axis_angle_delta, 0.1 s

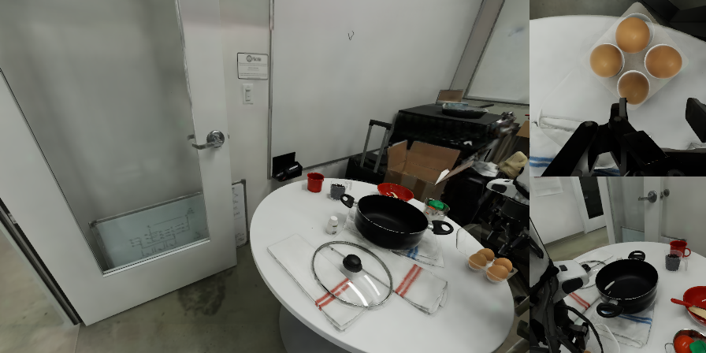R 314 -180 119, -1 1 -100, -58 82 2, 54. Camera 346 692 602, 71 -52 -47, -58 -81 2

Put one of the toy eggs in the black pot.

position: 1.1 -0.4 -2.0; rotation: -0.35 -0.67 -0.65 1.2; gripper: 5.3
